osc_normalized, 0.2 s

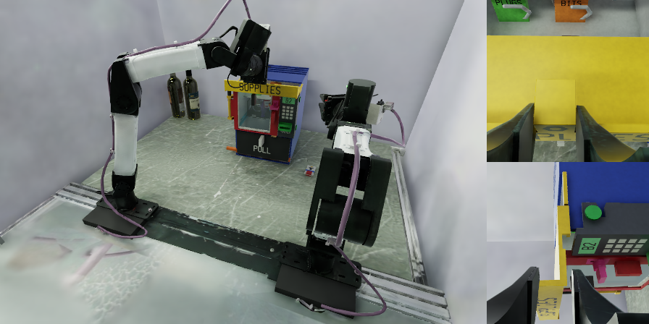R 339 -232 325, 97 25 -6, -5 -7 -100, 18. L 363 -19 362, 96 1 -28, 1 -100 2, 24. Camera -447 -266 627, 77 29 -58, 35 -94 0

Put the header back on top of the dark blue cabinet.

[0.000, 0.000, 0.000, 0.000, 0.000, 0.000, 0.60, 0.028, 0.001, 0.004, 0.000, 0.000, 0.000, 1.00]
